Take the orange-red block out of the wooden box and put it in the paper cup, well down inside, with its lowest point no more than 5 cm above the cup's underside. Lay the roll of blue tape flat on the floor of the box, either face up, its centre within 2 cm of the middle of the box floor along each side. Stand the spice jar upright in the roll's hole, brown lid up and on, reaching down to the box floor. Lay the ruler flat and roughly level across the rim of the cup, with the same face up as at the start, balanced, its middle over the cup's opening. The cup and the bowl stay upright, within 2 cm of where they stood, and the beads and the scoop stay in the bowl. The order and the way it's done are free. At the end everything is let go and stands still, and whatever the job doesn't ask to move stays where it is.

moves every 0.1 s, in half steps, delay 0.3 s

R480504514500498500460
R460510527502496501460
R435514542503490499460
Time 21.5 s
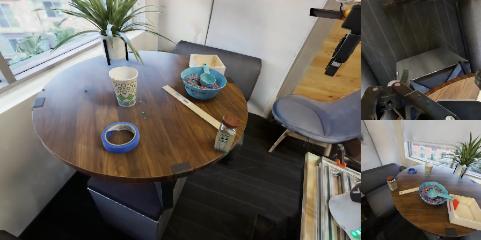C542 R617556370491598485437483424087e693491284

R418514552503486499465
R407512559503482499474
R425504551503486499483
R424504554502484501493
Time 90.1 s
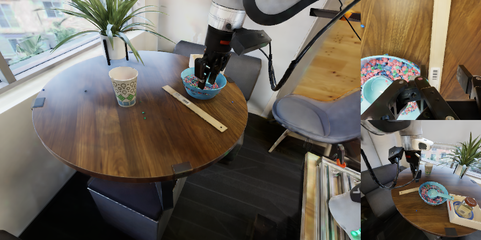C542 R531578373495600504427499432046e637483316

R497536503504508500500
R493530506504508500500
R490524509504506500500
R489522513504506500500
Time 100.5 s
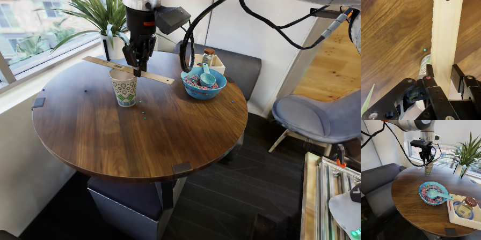C542 R479569376492600503464500407030e595514329

R490488498
R492494499
R496498500
hold
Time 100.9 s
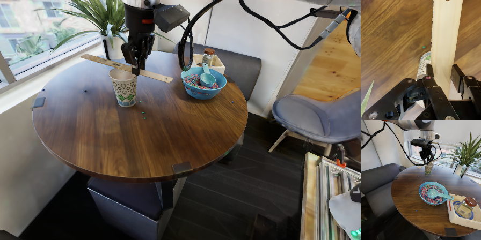C542 R478567376491600503464500407030e595515329

hold
hold
hold
hold
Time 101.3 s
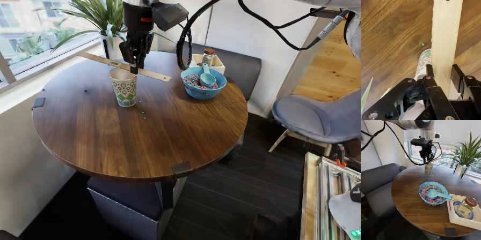C542 R477567376490599504464500407030e594516329

R503506499
R503512499499500497490
R503516499
R503520499
R500522500
R500522500
R500518500
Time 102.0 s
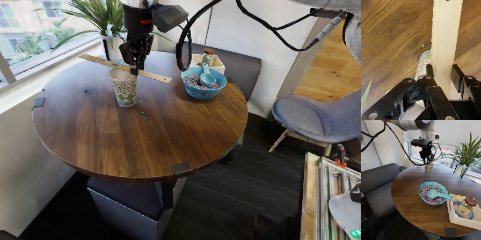C542 R477569376492600503464500407030e594516329

R500512500
R500508500
R499506502
R499504502
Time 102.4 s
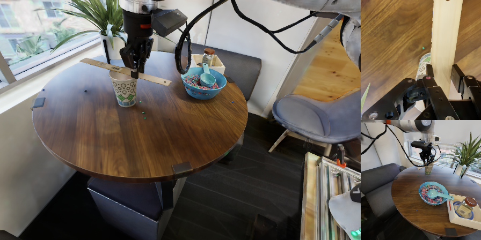C542 R477571376493600503464500407030e593517330

hold
hold
hold
R503498497
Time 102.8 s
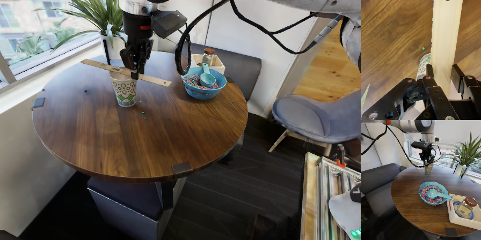C542 R477572376492600503464500407030e593517330

R503498497
R503498497
hold
hold
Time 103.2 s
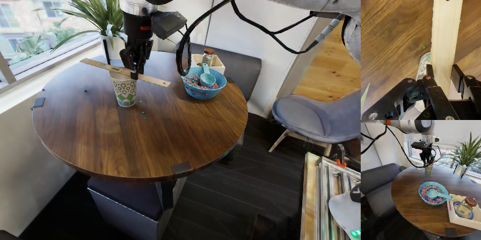C542 R477572376491600503464500407030e594516329

hold
hold
hold
R498500499500500500516
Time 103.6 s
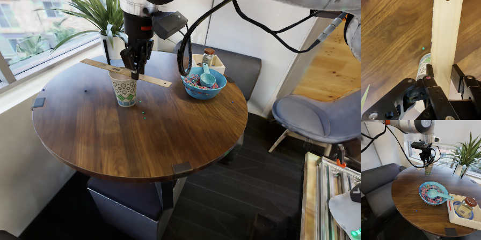C542 R477572376492600503464500407030e594516329

R498500499500500500516
R498500499500500500516
R498500499500500500510
hold
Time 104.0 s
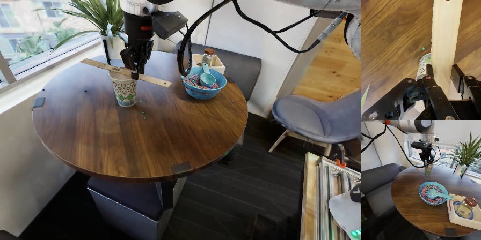C542 R477571376492600503464500407035e594515329

hold
hold
hold
hold
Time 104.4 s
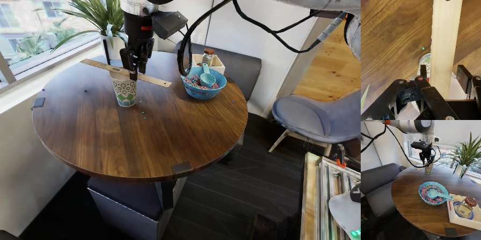C542 R477571376491600503464500407046e594515329

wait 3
R499488502
R499476502
R507452498500500500540
R517432494499500497540
R539418487499500497540
R559408480500502496530
R564426479500502496522
R564452479498502493513
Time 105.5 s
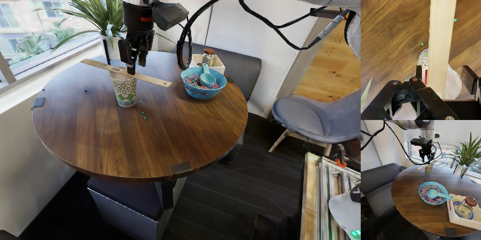C542 R477563375490599503464500407066e595514329

R556478483498502493500
R550496487498502493500
R545502489498502493500
R538500489
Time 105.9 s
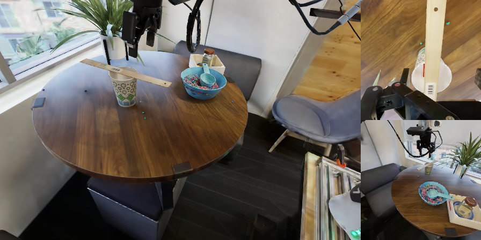C542 R483552373489599503464499407087e600508327

R536498490
R533496491
R526498495
R520500497
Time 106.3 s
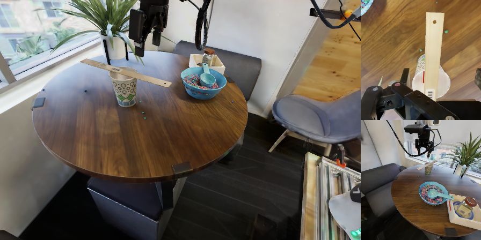C542 R487552371491600502464499407087e603504326

R515504499
R511504500
R508504501
R507504503
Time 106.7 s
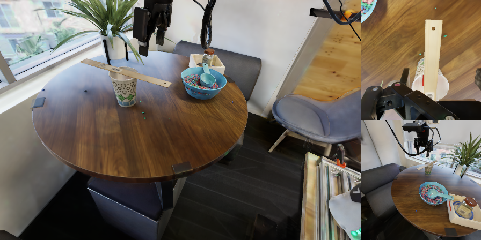C542 R489551371491600502464498407087e605502325

R507502503
R507502503
R505500504
R503500503
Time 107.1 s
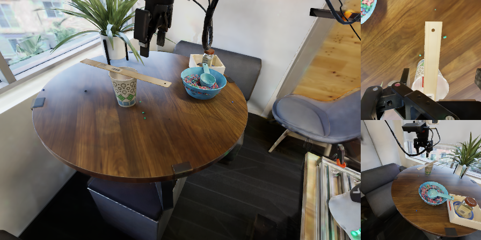C542 R489551370491600502464498407087e605501325

hold
hold
hold
hold
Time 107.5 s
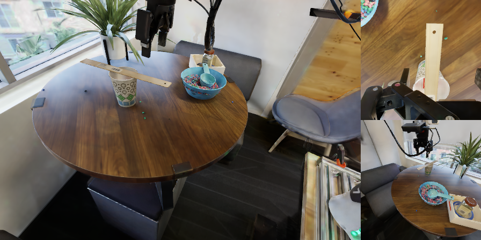C542 R490551371492600502464499407087e606501325

hold
hold
hold
hold
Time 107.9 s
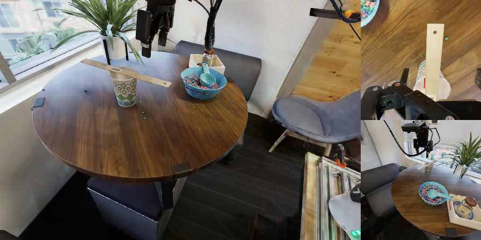C542 R490551371492600503464499407087e606500325

hold
hold
hold
hold
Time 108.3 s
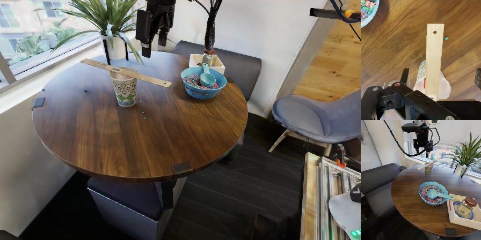C542 R490551371492600503463499407087e606500325

hold
hold
hold
hold
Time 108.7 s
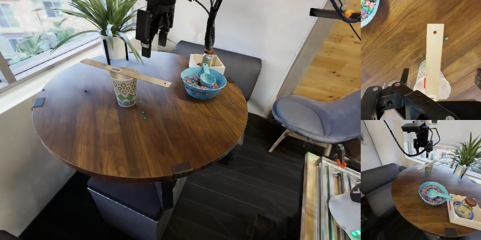C542 R490551371492600503463499407087e606500325

done
